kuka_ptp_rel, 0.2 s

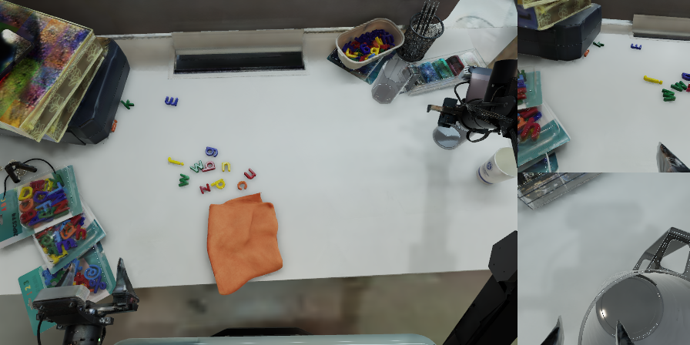R joints -17 128 115 -46 -1 0, 533 -465 90, 48 -14 -87, -29 -96 0, 33. L joints 3 3 1 -8 -1 -1, 241 306 117, 98 3 -20, 3 -100 3, 88. Camera 158 11 755, 37 -3 -93, -6 -100 0

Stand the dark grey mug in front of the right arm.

R: PTP_REL {A1 0.02, A2 0.44, A3 -0.48, A4 0.95, A5 0.01, A6 0.02}
R: GRIP(31.7)
